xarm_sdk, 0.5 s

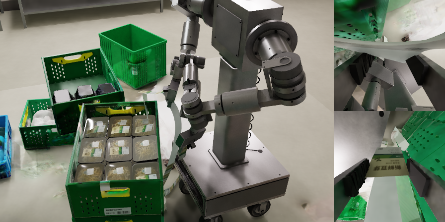R 209 -45 511, 17 -31 -94, 94 34 6, 53. L 276 -95 817, 10 -26 -96, -53 -83 17, 45. Camera 869 1471 1905, -28 -77 -56, -94 34 0
right.set_servo_cartesian([208.9, -45.3, 511.3, 176.2, 20.2, 108.5])
right.set_gripper_position(472)
left.set_servo_cartesian([276.3, -94.5, 816.7, 170.0, -12.6, -30.6])
left.set_gripper_position(399)

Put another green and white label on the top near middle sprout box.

right.set_servo_cartesian([209.1, -45.1, 511.4, 176.2, 20.2, 108.5])
right.set_gripper_position(423)
left.set_servo_cartesian([276.4, -94.3, 816.2, 170.2, -12.7, -30.6])
left.set_gripper_position(586)
